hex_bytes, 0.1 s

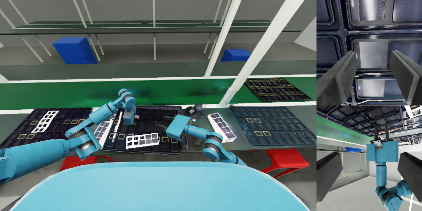R 31 567 367, -76 38 52, -57 0 -82, 67. L -194 708 457, 0 100 1, -7 1 -100, 40. Base. Head 0 48. Camera 770, 0 75 66, 100 0 0

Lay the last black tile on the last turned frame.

8008008008008008000E97FB7FB7B9800800800741800800800800800
